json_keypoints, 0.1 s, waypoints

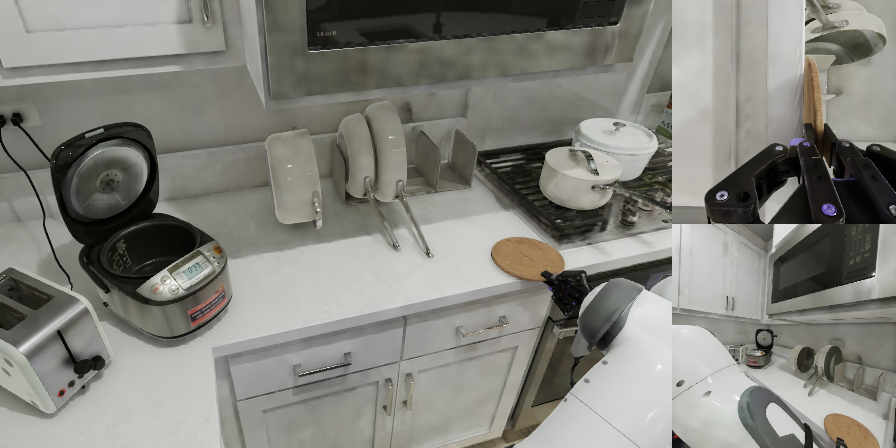R 536 -515 10, 95 32 -5, 4 1 100, 8. Camera -153 253 810, 78 -24 -58, -30 -95 0
{"arm": {"points": [422.5, -553.0, 15.8, 535.6, -515.1, -3.8, 536.8, -514.8, 24.5]}}

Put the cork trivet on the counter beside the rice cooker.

{"arm": {"points": [421.2, -546.3, 43.3, 534.3, -508.2, 27.2, 535.3, -508.0, 47.3]}}
